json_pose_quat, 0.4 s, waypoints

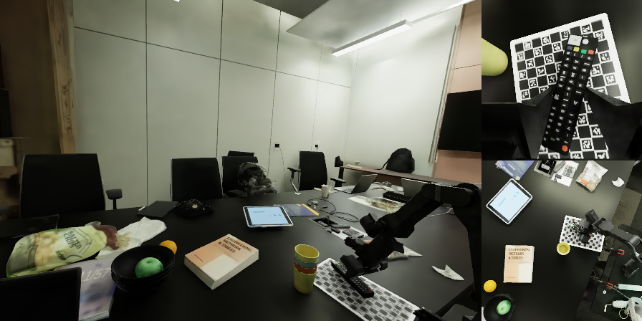R 353 -126 48, 42 14 -90, 1 -99 -15, 42. Camera -30 534 518, 89 -44 -13, -44 -90 6
{"arm": {"position": [0.353, -0.126, 0.048], "rotation": [0.073, -0.973, 0.011, -0.217], "gripper": 0.042}}

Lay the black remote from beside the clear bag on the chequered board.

{"arm": {"position": [0.353, -0.126, 0.038], "rotation": [0.073, -0.973, 0.008, -0.219], "gripper": 0.022}}
